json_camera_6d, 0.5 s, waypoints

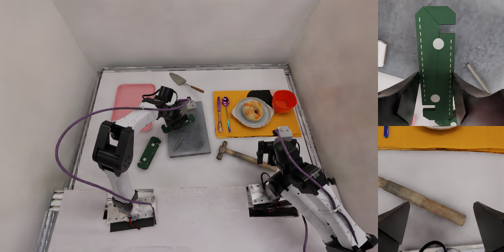R 345 110 885, 1 -39 92, 100 -7 -4, 92. L -54 -18 999, 51 17 84, 40 82 -41, 48. Camera 954, -2 -49 -87
{"right": {"position": [0.345, 0.110, 0.885], "rotation": [-0.075, -0.920, -0.384, 0.997, -0.067, -0.035], "gripper": 0.092}, "left": {"position": [-0.054, -0.018, 0.999], "rotation": [0.763, -0.544, -0.350, 0.400, 0.822, -0.406], "gripper": 0.048}}

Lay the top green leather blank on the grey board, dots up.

{"right": {"position": [0.345, 0.110, 0.885], "rotation": [-0.075, -0.920, -0.384, 0.997, -0.066, -0.035], "gripper": 0.092}, "left": {"position": [-0.020, -0.024, 1.013], "rotation": [0.806, -0.383, -0.452, 0.177, 0.884, -0.433], "gripper": 0.033}}
